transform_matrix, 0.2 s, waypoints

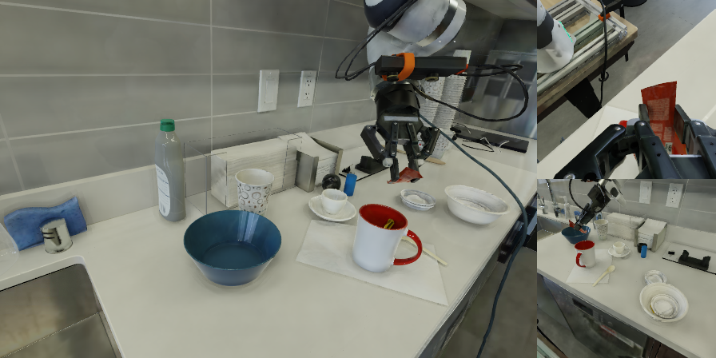R 406 20 203, -56 45 -70, 67 74 -7, 30. Camera 220 506 393, 67 -61 -43, -64 -76 8
matrix: -0.485 0.675 -0.556 0.406 0.509 0.735 0.447 0.020 0.711 -0.066 -0.700 0.203; gripper: 0.030

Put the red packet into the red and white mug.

matrix: -0.512 0.643 -0.570 0.423 0.437 0.766 0.471 0.025 0.739 -0.008 -0.673 0.156; gripper: 0.000
